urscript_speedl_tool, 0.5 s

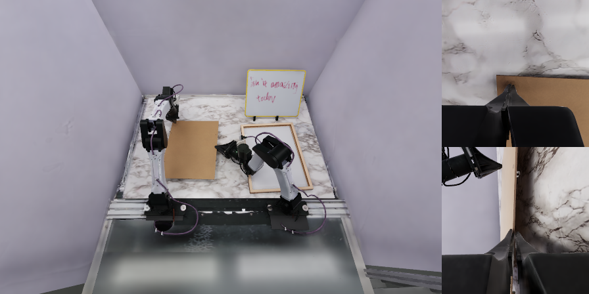R -8 925 527, -67 19 71, 24 97 -3, 4. L -281 937 725, 1 92 39, 100 -1 -2, 0. Camera 959, 1 87 49, 100 -1 0

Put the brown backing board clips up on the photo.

speedl(in_tool([0.000, 0.001, 0.000, 0.00, 0.00, 0.00]), a=5) # right
rq_move(255) # right
speedl(in_tool([0.000, 0.000, -0.001, 0.00, 0.00, 0.00]), a=5) # left
rq_move(255) # left
